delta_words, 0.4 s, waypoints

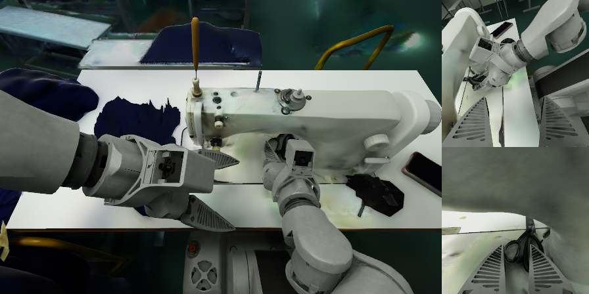R 155 508 303, 7 53 84, 100 0 -9, 49. L 19 392 133, 64 76 12, -9 23 -97, 109. Camera 531, 0 86 51, 100 0 0

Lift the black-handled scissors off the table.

R left 7 up 16 near 61 ccw 13 close 42 L right 0 tipaway 0 open 1
